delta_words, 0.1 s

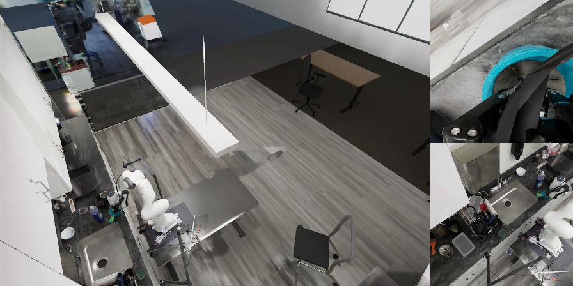R -1038 2197 1139, -18 98 2, -2 1 -100, 15. Camera 2381, 0 72 69, 100 0 0

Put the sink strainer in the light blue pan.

R left 4 down 10 near 5 tipnear 1 cw 1 tipleft 1 close 15
